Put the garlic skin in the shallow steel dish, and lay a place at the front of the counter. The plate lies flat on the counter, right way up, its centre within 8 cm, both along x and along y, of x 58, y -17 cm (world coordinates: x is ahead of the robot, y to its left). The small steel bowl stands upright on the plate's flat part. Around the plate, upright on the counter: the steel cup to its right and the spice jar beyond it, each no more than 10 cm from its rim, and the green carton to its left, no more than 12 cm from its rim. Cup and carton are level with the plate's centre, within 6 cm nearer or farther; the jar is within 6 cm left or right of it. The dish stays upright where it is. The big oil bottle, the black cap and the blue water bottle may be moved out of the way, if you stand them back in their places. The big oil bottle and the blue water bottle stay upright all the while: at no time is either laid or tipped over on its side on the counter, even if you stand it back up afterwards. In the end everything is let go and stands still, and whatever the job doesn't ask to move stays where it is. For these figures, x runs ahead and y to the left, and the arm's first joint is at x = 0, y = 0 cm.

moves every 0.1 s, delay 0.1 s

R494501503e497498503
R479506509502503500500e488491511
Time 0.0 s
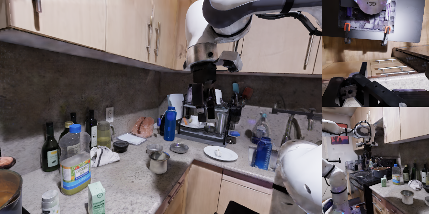C509 R537527362516597482445494417089e625473313

R455513518504506501500e474482524
R426523527507510501500e456473538
R401534530509513501500e436468551
R381546530510515500500e416467559
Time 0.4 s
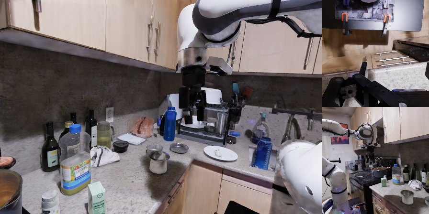C509 R522533367510599486439496421089e618469319

R409536522507511499500e430476546
R402545518507511499500e419482545
R394554513508513501500e412490542
R383566506509515504500e403498540
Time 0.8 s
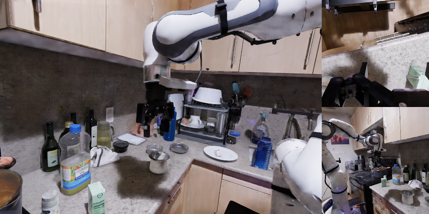C509 R493547372507599492430500429089e598463331

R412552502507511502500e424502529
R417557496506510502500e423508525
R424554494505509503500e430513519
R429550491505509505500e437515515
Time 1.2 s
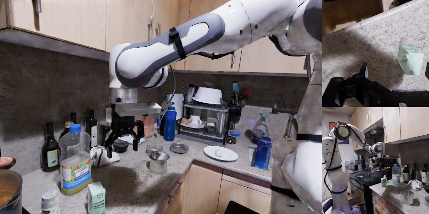C509 R470564371504600496423501436089e578463339

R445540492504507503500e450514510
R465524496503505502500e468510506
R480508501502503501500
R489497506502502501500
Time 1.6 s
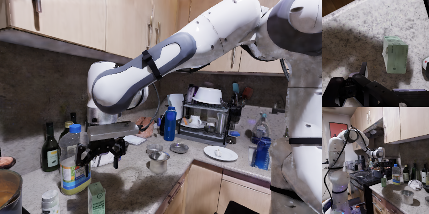C509 R456577367502600498420500440089e565466342

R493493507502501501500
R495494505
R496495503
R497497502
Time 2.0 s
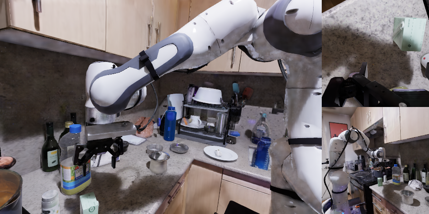C509 R454576368501600499419500441089e563467342

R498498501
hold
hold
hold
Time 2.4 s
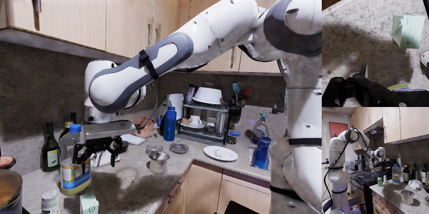C509 R454576368500600500419500441089e563467342

hold
R500505486500501500483
R499509471500501500483
R498516460500501500486
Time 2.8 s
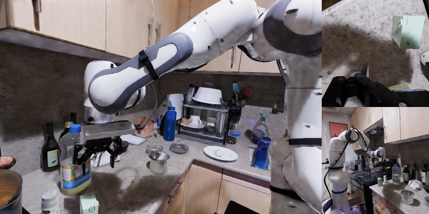C509 R453576366501600500418501442076e562467341

R498523455
R499526459
R499535476
R499543491
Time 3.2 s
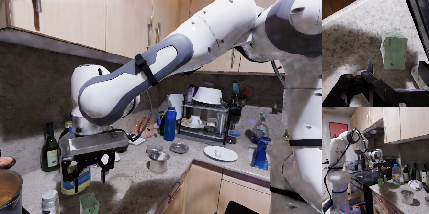C509 R452583353502600500418502442072e559468340

R500536500
R501537502
R501533502
R502526502
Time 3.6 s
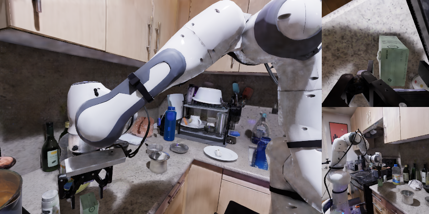C509 R452592353503600500418502442072e555470340

R502517502500501502460
R503508502500501502460
R502503503500501503460
R502500503500501503460
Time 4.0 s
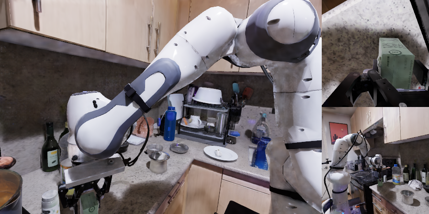C509 R452598353503600500418502442053e552471341

R502500502500501503460
R503500502500501503462
R503501502500500502466
R503501501500500502466
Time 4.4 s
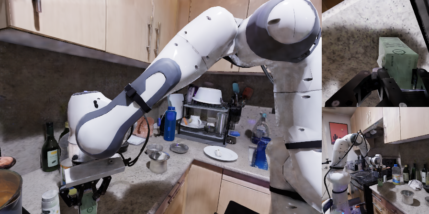C509 R451598353502600500418502443035e553471341

R503501501500500502466
R503501501
R503501501
R503501501
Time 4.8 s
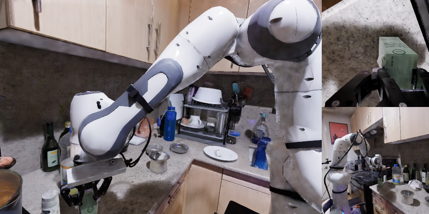C509 R451598353500600500418500443035e553471341

R503500500
R502492500
R502483500
R502474500
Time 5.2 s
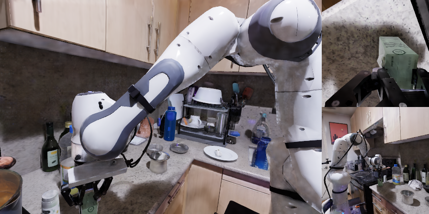C509 R452598354500600500418500443035e554471341

R502466499
R502468498
R501473497
R500481496
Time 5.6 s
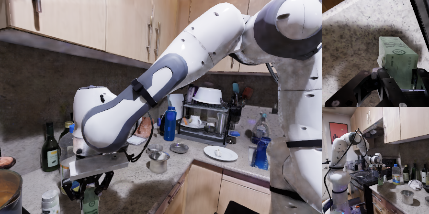C509 R452593354499600501417499444035e556469341

R500486496
R500489496
R500489496
R499489497
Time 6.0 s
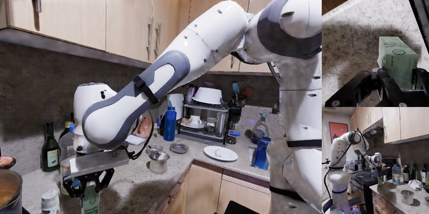C509 R453592354499600501417500443035e557469340

R497490498
R497494499
R497498499
R498501499
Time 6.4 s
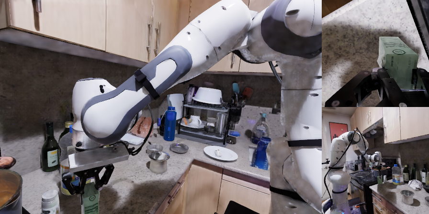C509 R452589354500600501418500443035e559468340

R499502499
R499503499
R503503513500497499490
R508503527500494499490
R512503540500492500490
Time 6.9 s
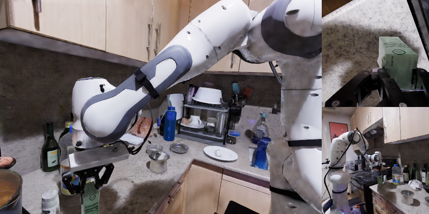C509 R453589354500600501419501442035e559468340

R515502549500491500490
R518502551499491500490
R515502536499494500490
R516502533499494500490
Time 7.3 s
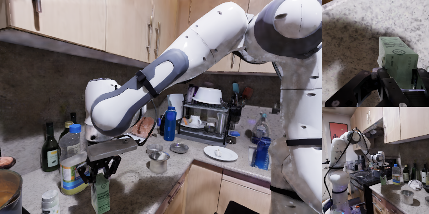C509 R456589368501600501424501435035e559468343

R516502533499493501490
R518502538499491501490
R516502531499494501490
R517502533499493501490
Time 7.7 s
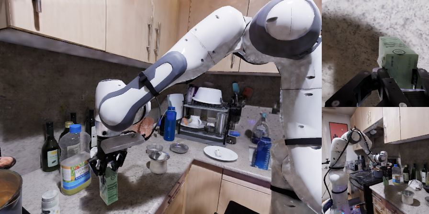C509 R459589379501600501430502429035e560468345

R517502534499493501490
R518502539499491501490
R515502530499494501490
R515502533499494501490
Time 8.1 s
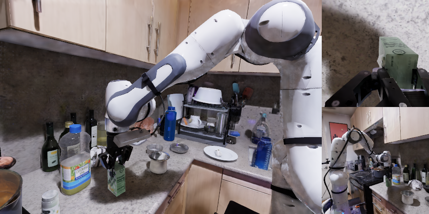C509 R464589390501600501435502424035e561468347

R514502533499493501490
R513502535499493501490
R511502531499494501490
R507508525499495501490
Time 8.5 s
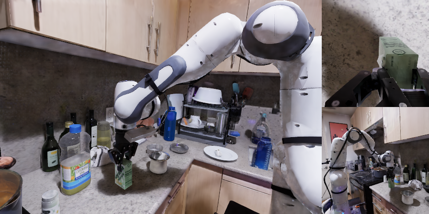C509 R468589400501600501441501419035e562468350

R503513519499497501490
R501517514499497501490
R499518513
R496517511
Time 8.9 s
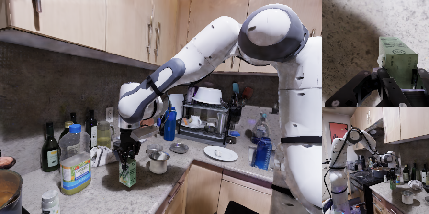C509 R471591404502600500445501417035e561469351

R495515509
R494514508
R494514507
R495514507
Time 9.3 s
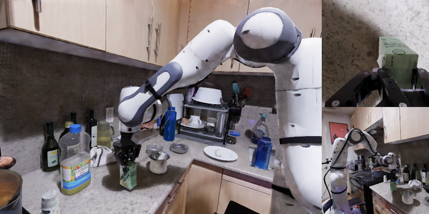C509 R471595405502600499446501416035e559470352

R495511506501501502537
R495507506501501502537
R496505506501501502537
R496504506501501502528
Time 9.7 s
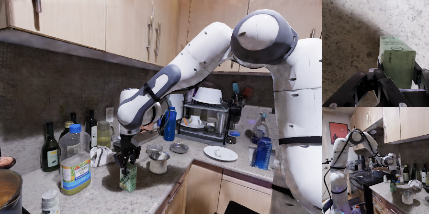C509 R471596405502600500446501416054e558471353

R497505505501501502518
R498506504501501502509
R499507504
R500507502
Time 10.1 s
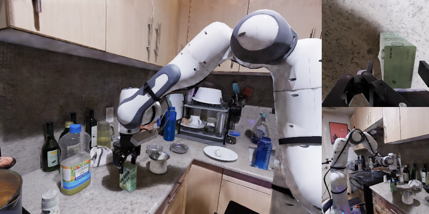C509 R470596407501600501445501416072e558471353

R501505500
R501503499
R501501498
R502499498
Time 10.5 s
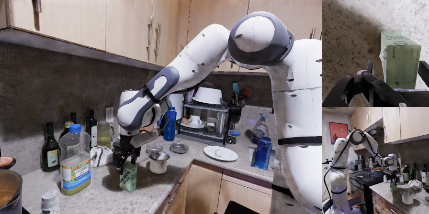C509 R469598407500600501445501417072e557471354

R502499498
R501498498
R501498498
R501498499
R501498499
R501498499
R501498499
R501498499
R501498499
hold
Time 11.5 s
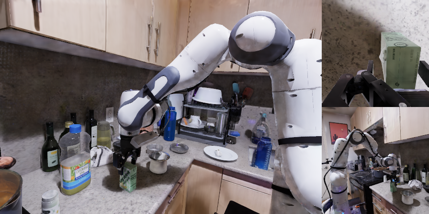C509 R470598407500600501445500417072e557471353

hold
hold
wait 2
R500485500
R500469500
